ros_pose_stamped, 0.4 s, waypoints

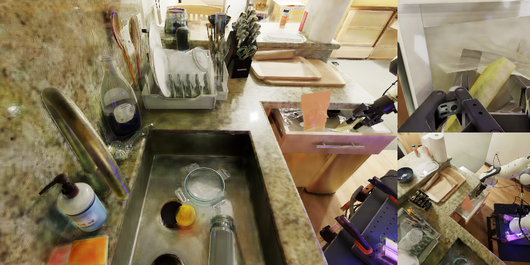R 387 -371 -73, 35 40 -85, 55 64 53, 54. Camera 267 618 494, 58 -44 -68, -59 -81 2
pose: {position: {x: 0.3871, y: -0.3713, z: -0.0726}, orientation: {x: 0.334, y: 0.901, z: 0.259, w: 0.098}}
gripper: {position: 0.0537}

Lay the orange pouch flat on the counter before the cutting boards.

pose: {position: {x: 0.3780, y: -0.3851, z: 0.0315}, orientation: {x: 0.443, y: 0.866, z: 0.218, w: 0.080}}
gripper: {position: 0.0529}
